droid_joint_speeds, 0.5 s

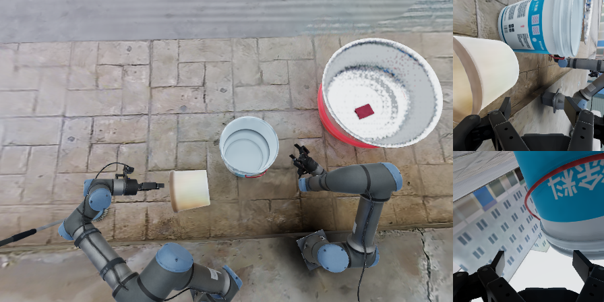R joints -108 -141 -126 -70 -135 41, 550 -427 220, 83 48 27, -55 72 42, 88. L joints -61 -126 -68 -126 54 63, 602 316 404, -26 -81 -52, -16 -50 85, 73. Camera 399 51 1555, 21 -8 -97, -37 -93 0

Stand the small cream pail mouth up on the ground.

[0.00, 0.00, 0.00, 0.00, 0.00, 0.00, 0.00, 0.13, -0.67, 0.41, -0.45, -0.05, 0.47, 0.16]
